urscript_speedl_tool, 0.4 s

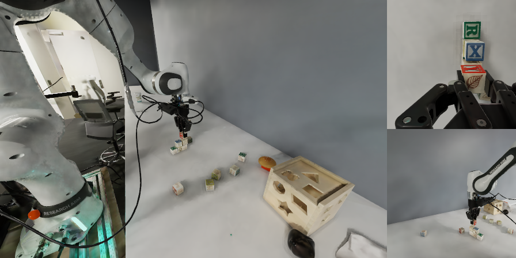R -68 353 648, -1 100 -4, -60 3 80, 30. Camera 450, -2 45 89, 100 4 0

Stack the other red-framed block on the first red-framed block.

speedl(in_tool([0.001, 0.002, 0.014, 0.00, -0.01, 0.01]), a=5)
rq_move(254)
